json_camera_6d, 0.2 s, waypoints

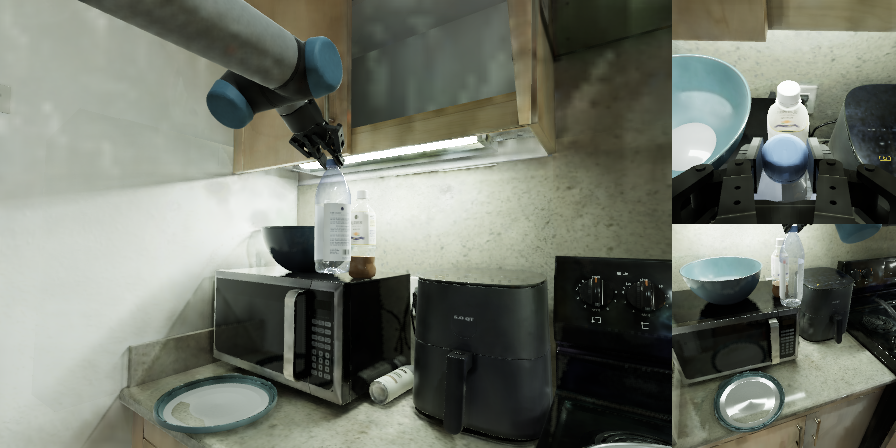R -10 -142 796, 47 63 62, 81 -2 -59, 30. Camera 368, 1 -100 5
{"arm": {"position": [-0.010, -0.142, 0.796], "rotation": [0.353, -0.779, 0.518, 0.810, -0.023, -0.586], "gripper": 0.030}}

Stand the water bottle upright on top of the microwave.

{"arm": {"position": [-0.006, -0.137, 0.813], "rotation": [0.353, -0.778, 0.520, 0.811, -0.024, -0.585], "gripper": 0.000}}
